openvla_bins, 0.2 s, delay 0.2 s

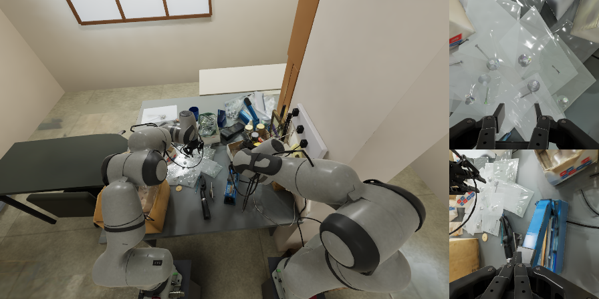R 51 119 1017, -44 38 82, 88 34 32, 0. L -194 30 1266, 3 62 78, 86 -41 29, 46. Camera 1082, -3 -64 -77

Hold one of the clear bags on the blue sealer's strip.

128 128 128 128 128 128 0 129 127 133 128 128 128 134
